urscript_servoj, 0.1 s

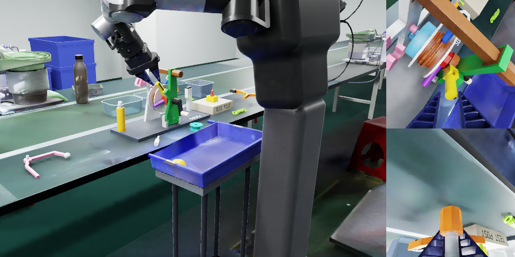R joints -57 -89 106 -70 -10 -37 152, 351 -469 59, 39 33 -86, -67 74 -2, 14. L joints -80 71 -81 -83 -45 -56 -58, 421 136 198, 2 -64 -77, -73 -53 43, 25. Camera -569 1004 473, 64 -69 -33, -73 -68 1
servoj([-0.9867, -1.5612, 1.8451, -1.2259, -0.1732, -0.6472, 2.6500]) # right
rq_move(221) # right
servoj([-1.4028, 1.2428, -1.4134, -1.4564, -0.7939, -0.9783, -1.0048]) # left
rq_move(193) # left

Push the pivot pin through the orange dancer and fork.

servoj([-0.9772, -1.6049, 1.7885, -1.3261, -0.1388, -0.5622, 2.6231]) # right
rq_move(255) # right
rq_move(192) # left
